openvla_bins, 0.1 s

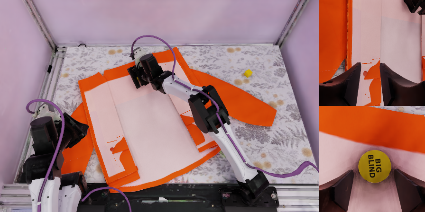R -91 -138 1171, -50 -29 82, 79 -54 29, 66. L -276 80 874, 6 -41 91, 78 -54 -30, 29. Camera 971, -2 -50 -86

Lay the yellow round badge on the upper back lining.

136 126 123 127 128 129 194 128 128 128 128 128 128 89
